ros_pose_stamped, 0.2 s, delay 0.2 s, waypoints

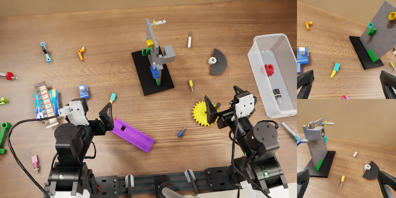R 229 -193 206, 96 26 -12, 26 -96 1, 95. L 236 196 155, 89 -27 -36, -13 -92 37, 91. Camera -41 47 891, 37 -2 -93, -8 -100 -1
right_pose: {position: {x: 0.2290, y: -0.1928, z: 0.2056}, orientation: {x: -0.743, y: -0.102, z: -0.656, w: 0.085}}
right_gripper: {position: 0.0948}
left_pose: {position: {x: 0.2363, y: 0.1960, z: 0.1551}, orientation: {x: 0.822, y: 0.048, z: 0.533, w: 0.195}}
left_gripper: {position: 0.0906}

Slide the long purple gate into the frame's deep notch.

right_pose: {position: {x: 0.2191, y: -0.1669, z: 0.2407}, orientation: {x: -0.744, y: -0.132, z: -0.645, w: 0.114}}
left_pose: {position: {x: 0.2388, y: 0.1901, z: 0.1552}, orientation: {x: 0.856, y: 0.126, z: 0.447, w: 0.227}}
left_gripper: {position: 0.0904}
